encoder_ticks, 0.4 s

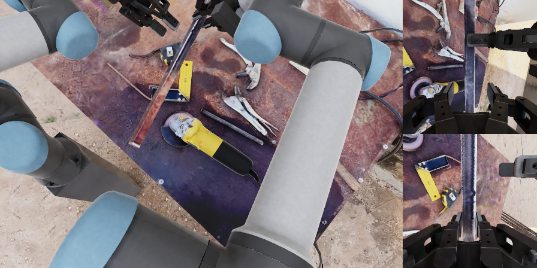R joints -164 -71 82 -98 -50 177, 509 162 302, -21 60 -77, -24 73 64, 19. L joints -189 -105 125 -138 -133 -38, 421 193 335, 24 -73 -64, 20 -61 77, 50. Camera 175 -143 909, 20 18 -96, 68 -73 0
181,1236,2981,929,1476,4061,19,-97,851,3467,481,531,1616,50

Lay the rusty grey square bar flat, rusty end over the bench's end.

181,1236,2980,929,1476,4061,0,-43,825,3430,592,508,1683,50
